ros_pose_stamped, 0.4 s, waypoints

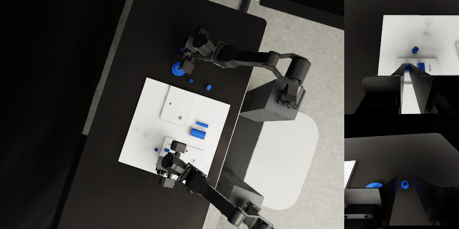R 500 -277 44, 74 -5 -67, -5 -100 1, 36. L 392 185 44, 53 4 -85, 7 -100 0, 7. Camera 414 40 1196, 2 -4 -100, -93 -38 0
right_pose: {position: {x: 0.4996, y: -0.2772, z: 0.0444}, orientation: {x: 0.914, y: -0.023, z: 0.404, w: 0.015}}
right_gripper: {position: 0.0357}
left_pose: {position: {x: 0.3923, y: 0.1854, z: 0.0443}, orientation: {x: -0.961, y: -0.033, z: -0.275, w: 0.009}}
left_gripper: {position: 0.0067}

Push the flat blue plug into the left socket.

right_pose: {position: {x: 0.4997, y: -0.2771, z: 0.0444}, orientation: {x: 0.914, y: -0.023, z: 0.404, w: 0.015}}
right_gripper: {position: 0.0351}
left_pose: {position: {x: 0.3924, y: 0.1862, z: 0.0396}, orientation: {x: -0.962, y: -0.032, z: -0.271, w: 0.008}}
left_gripper: {position: 0.0000}
